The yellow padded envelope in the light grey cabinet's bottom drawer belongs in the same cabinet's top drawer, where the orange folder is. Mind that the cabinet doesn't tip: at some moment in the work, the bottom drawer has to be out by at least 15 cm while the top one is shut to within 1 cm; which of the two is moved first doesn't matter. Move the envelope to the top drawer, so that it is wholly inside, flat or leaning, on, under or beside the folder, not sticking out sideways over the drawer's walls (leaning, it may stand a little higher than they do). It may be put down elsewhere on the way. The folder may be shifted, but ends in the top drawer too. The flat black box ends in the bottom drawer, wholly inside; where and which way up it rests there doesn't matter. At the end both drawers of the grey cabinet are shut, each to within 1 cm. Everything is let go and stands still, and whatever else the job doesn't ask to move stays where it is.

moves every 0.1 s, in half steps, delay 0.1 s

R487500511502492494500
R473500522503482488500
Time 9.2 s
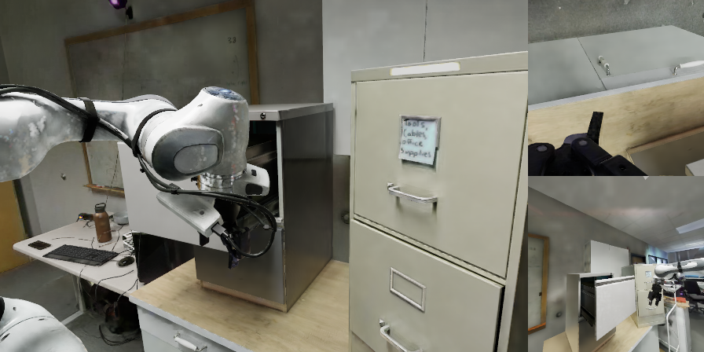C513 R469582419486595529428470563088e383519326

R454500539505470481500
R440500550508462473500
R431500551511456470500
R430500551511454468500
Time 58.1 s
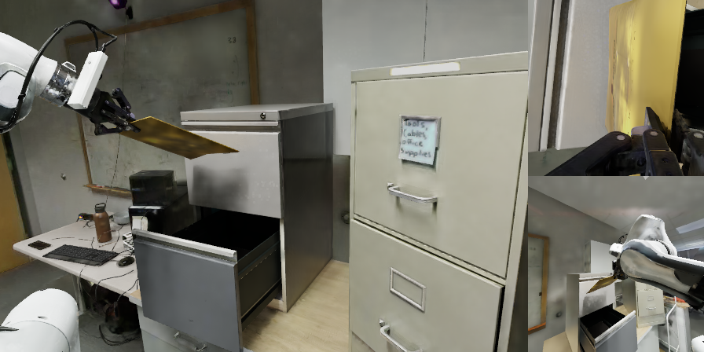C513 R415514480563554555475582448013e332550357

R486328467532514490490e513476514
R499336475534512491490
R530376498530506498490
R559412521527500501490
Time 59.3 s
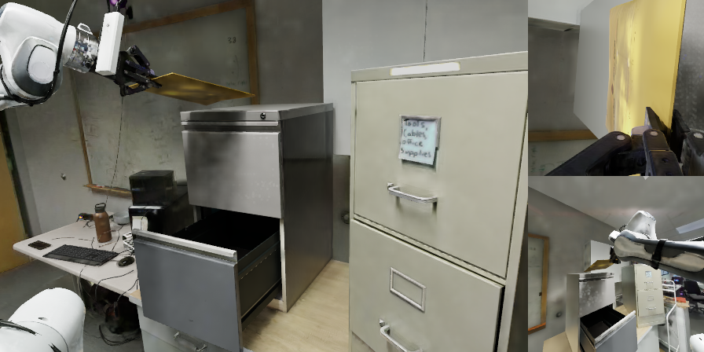C513 R431489492565537567484592465013e341537367

R559490535514488508490
R561492540514488508490
R562492545514488508490
R568496553512488508490
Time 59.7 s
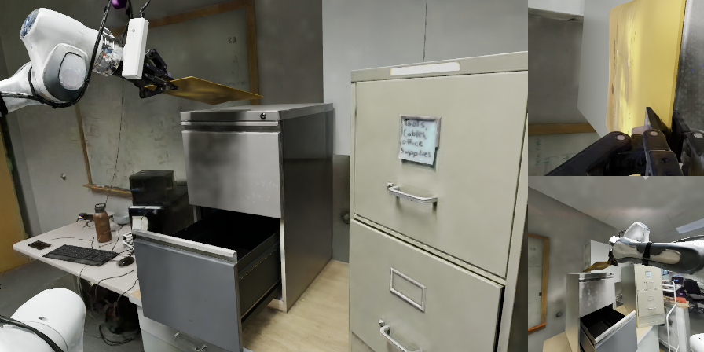C513 R439491499560536571484593466013e347531369

R569500557512490508490
R566500560512490508490
R557498564512492508490
R548496565511492505490
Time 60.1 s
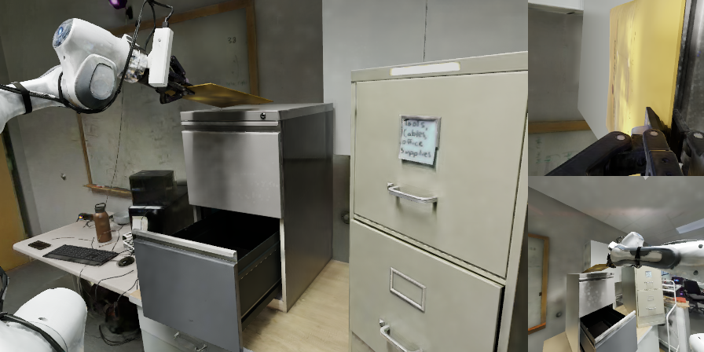C513 R449496507557536574484593467013e354525372

R542498566509494505490
R537502567509496505490
R537506567507496506490
R535510566507498506490
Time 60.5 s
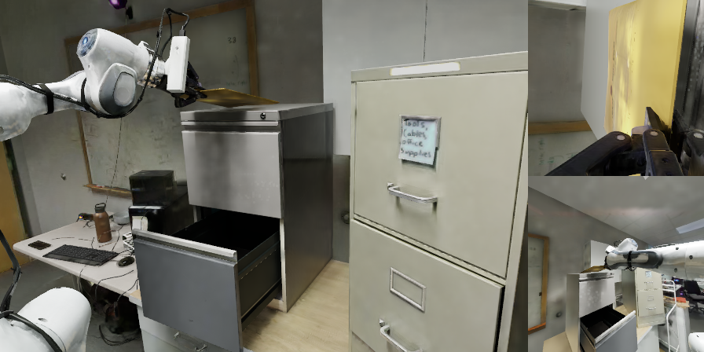C513 R456498516556534576485594469013e360522378

R527510551505498505514
R518510538505498505500
R508510523504498507527
R503506513505498505518
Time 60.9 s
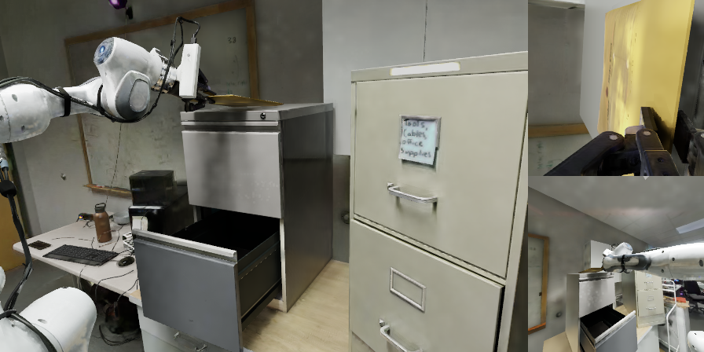C513 R460502523556534576484594469025e365520384

R500502508505498504533
R501502504505498504523
R501508502505500504540
R502512499505500504537
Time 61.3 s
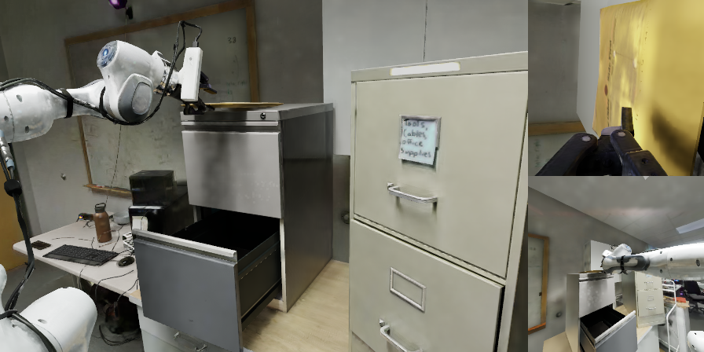C513 R460504525555535576484594469053e366520384

R487510473505500504529
R472506451505500504519
R459504430505500504510
R458502422
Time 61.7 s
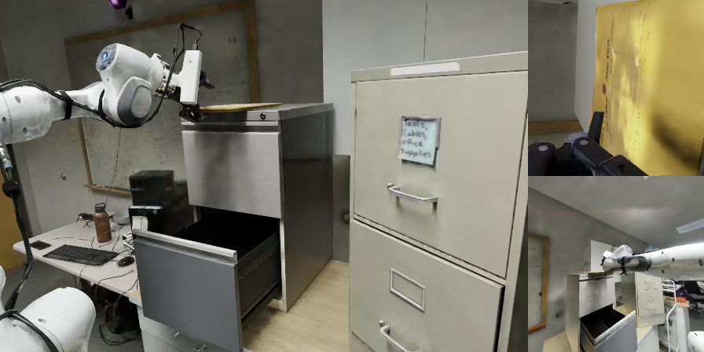C513 R459505523554535577484594469087e365520382

R462502423
R470504429
R481506443
R486506448
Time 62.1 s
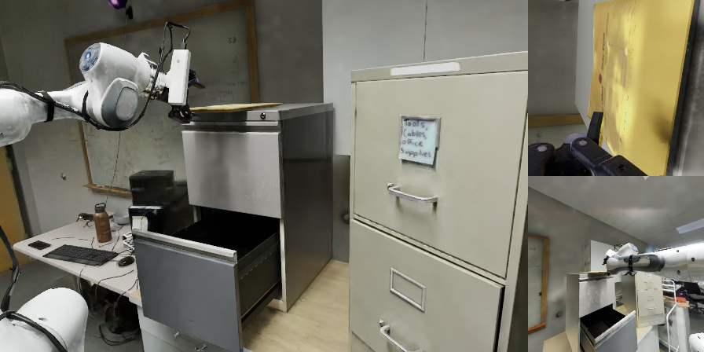C513 R453505516554533578485594470087e360521375

R488506453
R490504456503502505500
R489502457502502507500
R489502459502502507500
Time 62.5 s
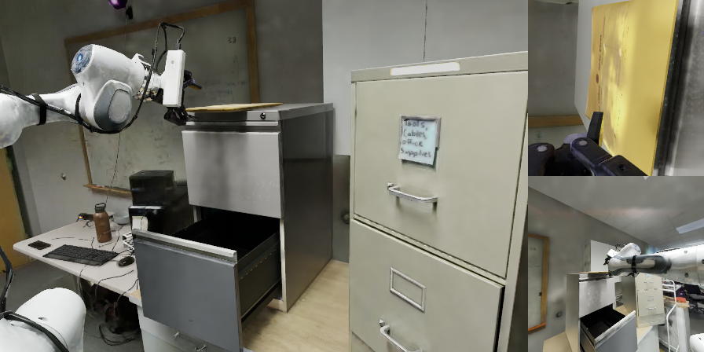C513 R451505512555533577486594470087e357523372

R487502459502502507500
R487504459502502507500
R489504464502500507500
R494502469502500507500e497500468
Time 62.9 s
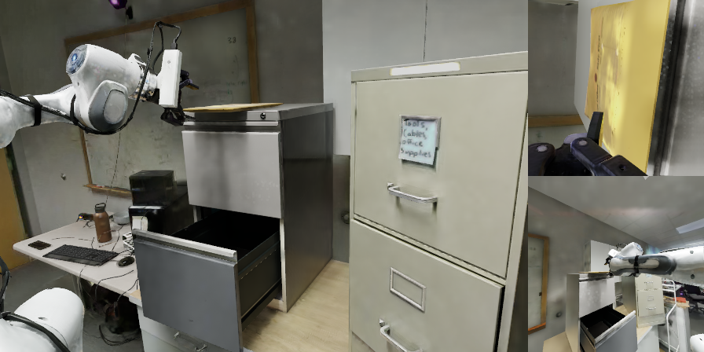C513 R450505510555533577486594470087e355524370

R497502472502500507500
R499502475502500507500
R500502477502502507500
R500502479502502507500
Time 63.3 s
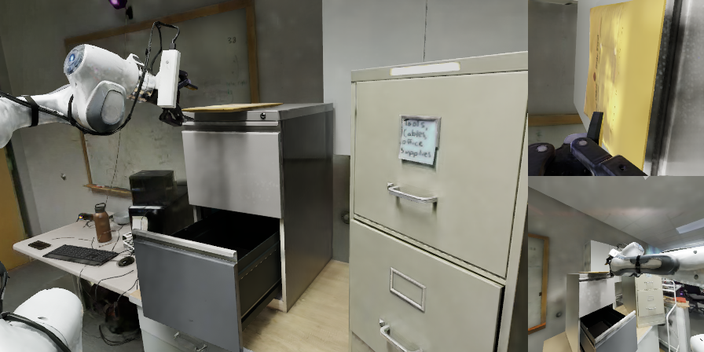C513 R450505509555533577485594470087e355524369

R499500481500502506500
R497500487
R498500493
hold
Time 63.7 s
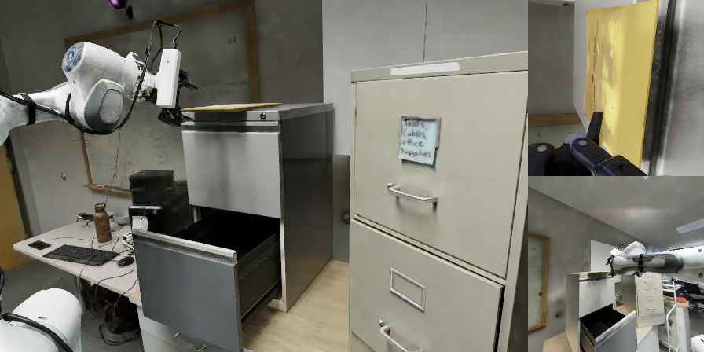C513 R449505506554534577483594471087e355524367

hold
hold
hold
hold
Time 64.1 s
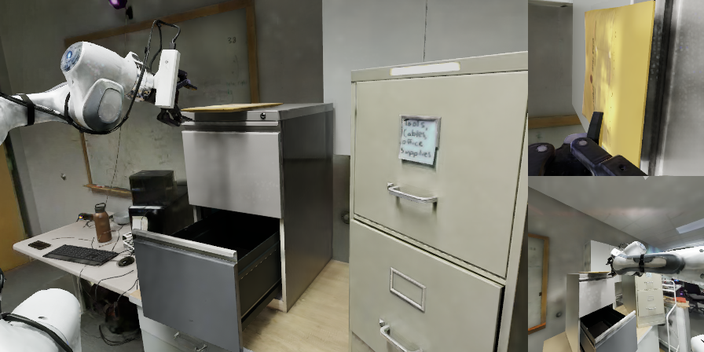C513 R449506506554534577482594471087e354524366

R489520488496506499500
R476540475490512497500
R461558462485518496500
R453568453483522495500
